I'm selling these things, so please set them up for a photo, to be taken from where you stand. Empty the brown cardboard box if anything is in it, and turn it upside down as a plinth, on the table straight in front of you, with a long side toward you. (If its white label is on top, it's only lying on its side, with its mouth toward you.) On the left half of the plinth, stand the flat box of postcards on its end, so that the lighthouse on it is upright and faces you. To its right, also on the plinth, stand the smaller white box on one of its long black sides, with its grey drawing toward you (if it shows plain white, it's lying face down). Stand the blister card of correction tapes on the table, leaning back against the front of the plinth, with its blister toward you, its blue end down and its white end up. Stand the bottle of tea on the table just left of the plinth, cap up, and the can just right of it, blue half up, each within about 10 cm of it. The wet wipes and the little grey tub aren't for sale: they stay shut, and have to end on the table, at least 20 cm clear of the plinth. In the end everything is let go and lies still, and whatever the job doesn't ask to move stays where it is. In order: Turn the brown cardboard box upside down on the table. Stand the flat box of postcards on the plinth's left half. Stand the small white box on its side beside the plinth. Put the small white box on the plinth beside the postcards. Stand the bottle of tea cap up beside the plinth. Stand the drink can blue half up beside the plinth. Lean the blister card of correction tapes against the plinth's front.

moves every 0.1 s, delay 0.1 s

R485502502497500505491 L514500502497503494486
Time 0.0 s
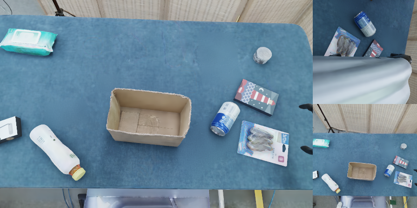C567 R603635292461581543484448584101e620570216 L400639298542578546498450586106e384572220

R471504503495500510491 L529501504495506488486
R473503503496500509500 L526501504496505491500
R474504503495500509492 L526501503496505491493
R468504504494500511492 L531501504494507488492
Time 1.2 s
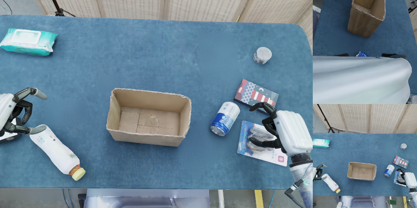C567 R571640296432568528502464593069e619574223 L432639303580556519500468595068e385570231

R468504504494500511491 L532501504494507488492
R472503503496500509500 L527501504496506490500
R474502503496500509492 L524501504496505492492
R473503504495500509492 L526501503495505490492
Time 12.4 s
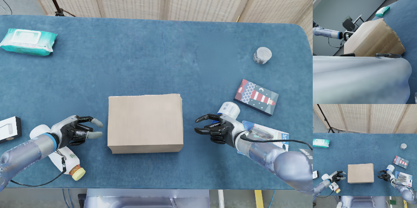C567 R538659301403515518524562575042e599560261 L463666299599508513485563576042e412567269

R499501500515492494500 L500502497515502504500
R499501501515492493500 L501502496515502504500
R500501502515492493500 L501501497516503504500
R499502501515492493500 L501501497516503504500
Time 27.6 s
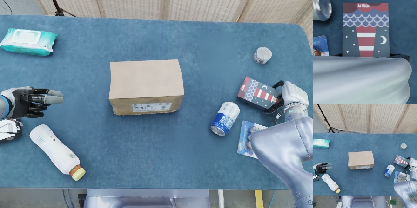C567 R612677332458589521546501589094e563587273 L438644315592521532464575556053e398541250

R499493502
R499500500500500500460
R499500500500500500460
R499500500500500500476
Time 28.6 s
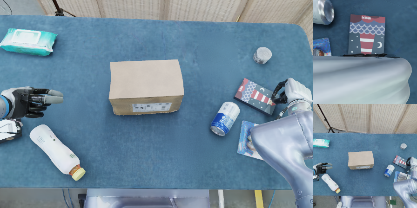C567 R612674333460589524547497588013e561586273 L438644315592521532464575556053e398541250

R497505495506503498540
R498504495506503497540
R499503496509504495540
R498505496506503498539
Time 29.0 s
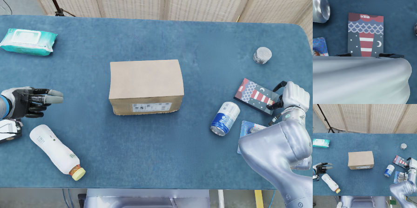C567 R611676332466588533550487586066e558591272 L438644315592521532464575556053e398541250

R499503498502501500524
R500499501501500500510
hold
hold
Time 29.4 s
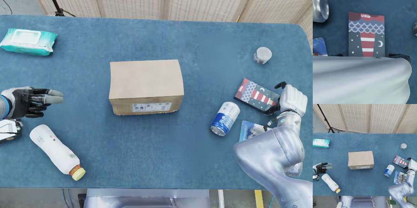C567 R611677331467587537551483585095e557594270 L438644315592521532464575556054e398541250

hold
R501507500
R501514500
R501517499
R501516500
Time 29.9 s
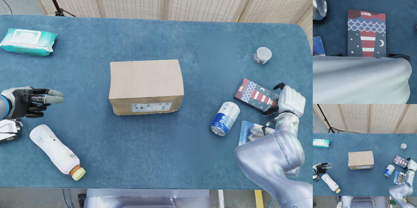C567 R611681331467587537551483584095e559597269 L438644315592521532464575556054e398541250

R503509504e513502498
R505505506498500501500e514496501
R504502506495501503500
R502504503492500505500
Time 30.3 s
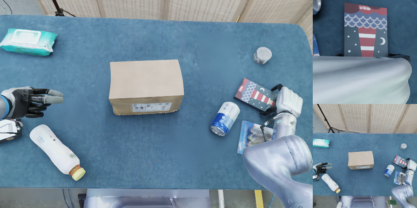C567 R612684333466588534551487585095e563597268 L438644315592521532464575556054e398541250

R500505501491500506500
R501505500491500505500
R501503500494500502500
hold
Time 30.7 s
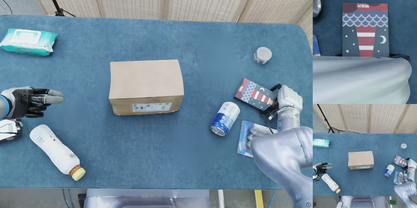C567 R613686333460588525552499585095e565593270 L438644315592521532464575556054e398541250

R500500500500500500460
R500500500500500500460
R500500500500500500460
R500500500500500500460
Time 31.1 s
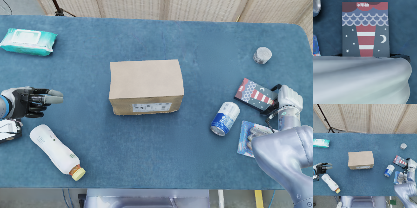C567 R613686333460588525552500586094e565592270 L438644315592521532464575556054e398541250

R500500500500500500460
R499489500
R499478500
R500470502
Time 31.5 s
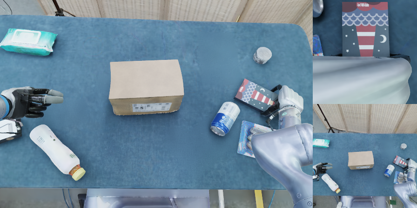C567 R612683332460589524552501585094e564589272 L438644315592521532464575556054e398541250

R499469503e500470510
R499481502e502481506
R499492503
hold
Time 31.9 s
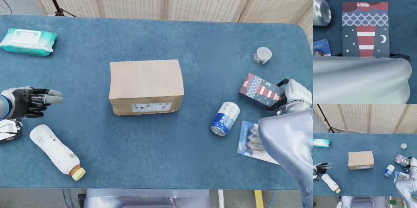C567 R612675332460589524552500585094e563581275 L438644315592521532464575556054e398541250

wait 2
R485483501503494495490
R470467502507489490490
R462459505509486487490
R463459503508486487490
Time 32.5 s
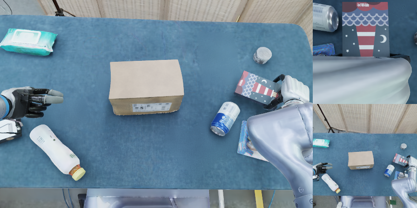C567 R603665333467591526540488591094e555578275 L438644315592521532464575556054e398541250

R464460502508487487490
R465459503508487487490e476489499
R464460503508486488490e479488498
R464459503509487489490
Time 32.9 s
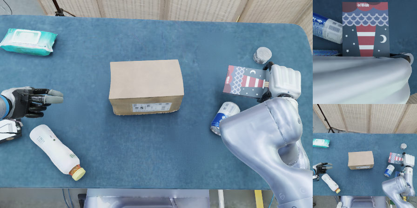C567 R588649334479593531519473594094e543575275 L438644315592521532464575556054e398541250

R463462502509487487490
R463464502508487487490
R463468502508486487490
R464471502508486487490e485498494
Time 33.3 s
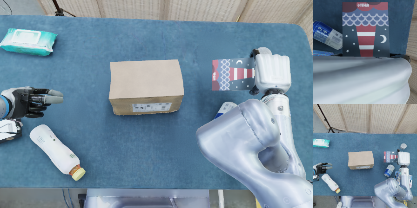C567 R573634334489592539495461592094e534573272 L438644315592521532464575556054e398541250

R466477501508487488490e488500495
R467480502508488490490
R477488501505492493490
R477488501505492492490
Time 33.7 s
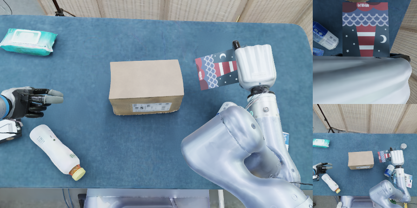C567 R562627335495589545476455586094e529574270 L438644315592521532464575556054e398541250

R473484501506490489490
R477487501505491492490
R478488501506492492490e495499497
R473486501507490490490e494499496
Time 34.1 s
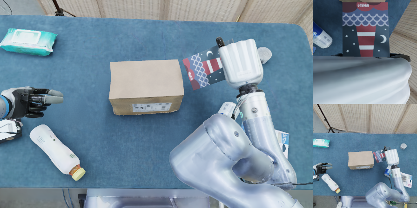C567 R552622335502585552458454578094e524575267 L438644315592521532464575556054e398541250

R475487502505491494490
R477487502505491493490
R472485501506490490490
R476487501505492492490
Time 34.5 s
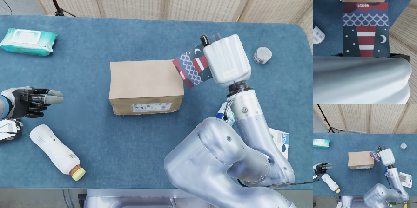C567 R543618336504582558445454569094e522575266 L438644315592521532464575556054e398541250

R476487501505491492490
R473486501507489489490
R477488501506491492490
R476490501505491493490e497495498
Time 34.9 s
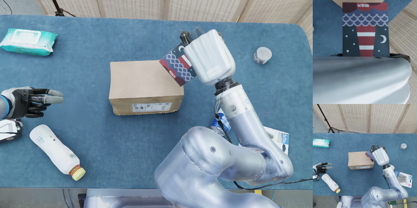C567 R531612336505576565430457556094e518575263 L438644315592521532464575556054e398541250

R470489502507489490490e496494498
R476490501505492494490
R477494501505492493490
R470496502507489488490
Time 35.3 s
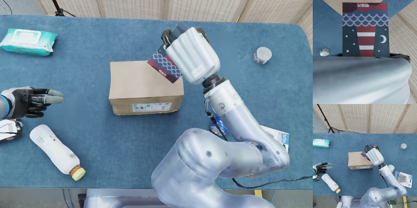C567 R522609336506570571419462544094e516575262 L438644315592521532464575556054e398541250

R463498501508486487490
R463501501508486488490e498501498
R464503501508487488490e500497501
R465501502507487489490
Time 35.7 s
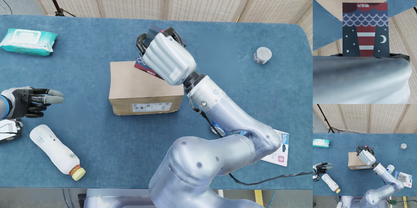C567 R506610337503560580406475523094e514577259 L438644315592521532464575556054e398541250

R465502502507487488490
R464502502508487487490
R466505501507488488490e501495502
R469506501507489490490e503492505
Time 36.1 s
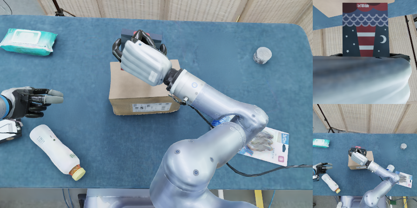C567 R494611337499553585401489506094e513578259 L438644315592521532464575556054e398541250

R482502501503493495490
R491508502502496497490
R492512502503497497490
R493513500502498497490e506499505
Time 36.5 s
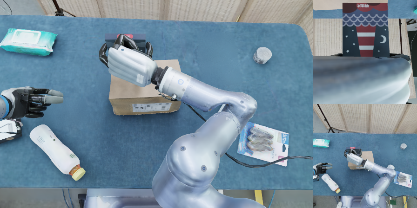C567 R486615338495548588400498495094e515576260 L438644315592521532464575556054e398541250

R497510500e507495507
R500508502
R500508502
R500507501
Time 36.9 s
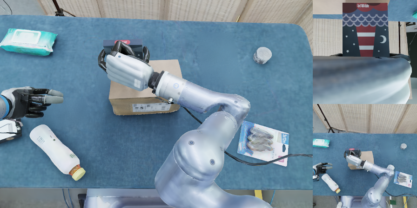C567 R485619338495547588400500494094e517577262 L438644315592521532464575556054e398541250

R500505500e506497506
R501505501e507495507
R501505501
R501505501
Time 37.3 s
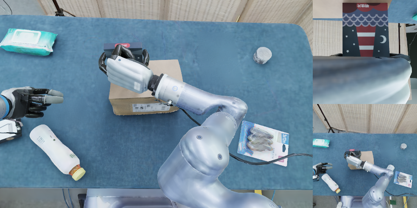C567 R485621337494547588400499494094e518577263 L438644315592521532464575556054e398541250

R501505501
R501505500
R501505499499500499514
R501505499499500499512
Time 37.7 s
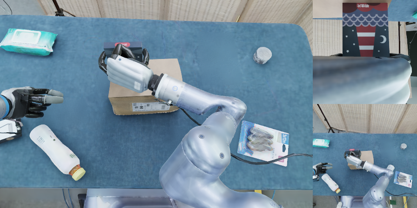C567 R485621338494546589400499494094e519577264 L438644315592521532464575556054e398541250

R501505499499500499510
R501504499
hold
hold
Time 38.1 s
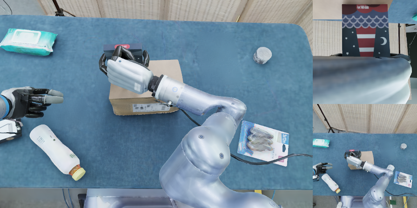C567 R485622338494547588400500494095e519578264 L438644315592521532464575556054e398541249

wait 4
R500500500500498500500 L485502497502503505510
R499501499500496500500 L471504493504506510510
R499500499500496500500 L467505492504506510507
R500500497500493500500 L468505492504506510511
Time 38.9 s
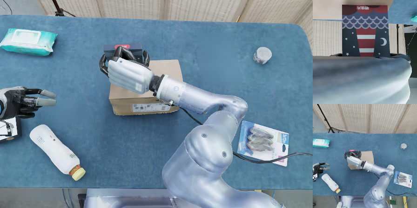C567 R485623337492547588400500491095e521578265 L431645314592527528461570560060e396541246

R500499495500490500500e521499513 L467504493505507511511
R501499495500490500500e522498513 L468504493504506510507
R502498496500491500500 L467505493504506510511
R503499495500491500500 L466505492505507511510
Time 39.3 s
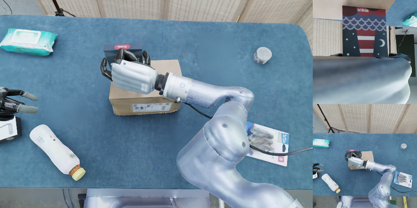C567 R485623336481547586402500479095e527578268 L418647311590539521458560569070e391543239

R504500495501493500500 L469505492505506510506
R505499489501496500500 L470507491505505510509
R506498483 L468509491506506511509
R504498483500498500500e500492502 L470509492505505510506
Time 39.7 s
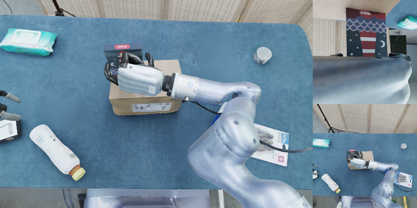C567 R488622332475547585404500472095e531579270 L404649307583553515457545578080e386550229

R508494481498499502500e501487503 L470511492505504510506
R513487480497501503500 L469512491507505511505
R512487481498501503500 L471512491506504510500e495534465
R517485485497502504500 L472513491506503509505
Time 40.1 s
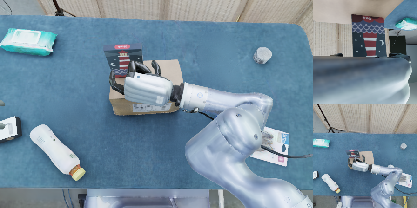C567 R491620325475548584404497473095e531575271 L393653304576564513458533584083e384559218

R525483488496503505500e514482508 L474513493508501507505
R526481490497504505500e522477511 L472514490507503510500
R530486491495505506500 L474514491506503509505
R532490490494505507500 L474514492506504509500
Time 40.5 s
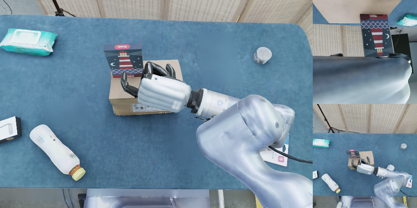C567 R502613319476551583403488479095e538568274 L380660301565574515459517590086e385575205

R534492491494506507500 L475514492507503508500
R534498491494506507500 L481515494506502506500
R535505492494505507500 L487517496505502505500
R533508492495505506500 L491516498505502505500
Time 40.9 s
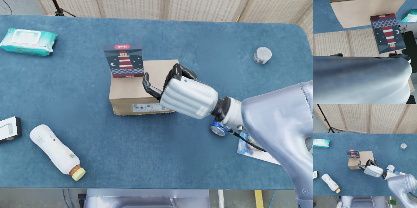C567 R514612316477555580403479487095e551565277 L372665298558580518462507592087e389586199

R521505495497503504500 L495510499503500502500
R516507496497502503500 L500510500
R515508496498502503500e527505497 L502511501501501501500
R515509496498503503500e529504496 L504511502
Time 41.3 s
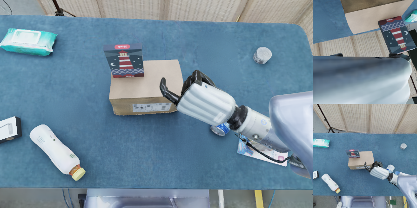C567 R524615313478558578404472494095e563567276 L370671297554582520463502593087e393594199

R513507497498502502500 L504508503
R511505498 L503506502
R508504498500501501500 L502505501
R507504498499501501500e521500495 L501505501501500501500
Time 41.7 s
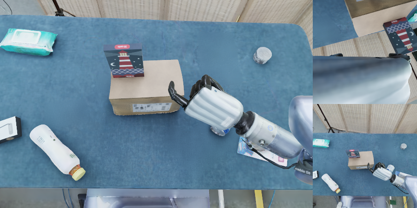C567 R528618313479559578405470497095e571569275 L371674298555581520464502593087e394597200

R506504498499501501500e525498494 L501505502
R508503500500501501500 L503504501e496496505
R507504499 L502504501e495494505
R505503499500501501500 L503501502501498496500
